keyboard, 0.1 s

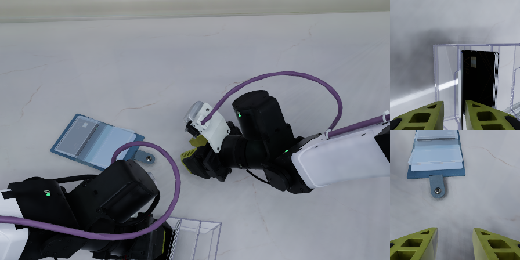R -10 652 415, -75 54 38, 45 -1 89, 32. L -76 646 235, 38 90 21, 92 -35 -17, 22. Camera 710, 0 82 58, 100 0 0

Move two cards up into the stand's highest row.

L> f2
